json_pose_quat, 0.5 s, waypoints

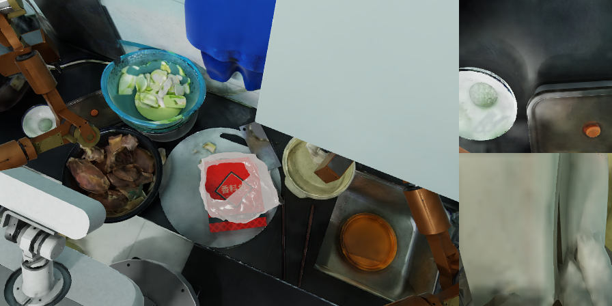R 517 -401 133, 4 13 -99, 95 -31 0, 37. L 433 461 153, 1 0 -100, 70 -72 1, 84. Camera 157 -257 1074, 28 12 -95, 40 -92 0
{"right": {"position": [0.517, -0.401, 0.133], "rotation": [0.040, -0.807, -0.587, -0.055], "gripper": 0.037}, "left": {"position": [0.433, 0.461, 0.153], "rotation": [0.002, 0.927, 0.376, 0.007], "gripper": 0.084}}

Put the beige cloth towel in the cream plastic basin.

{"right": {"position": [0.517, -0.413, 0.040], "rotation": [0.040, -0.804, -0.590, -0.057], "gripper": 0.026}, "left": {"rotation": [0.002, 0.927, 0.376, 0.006]}}
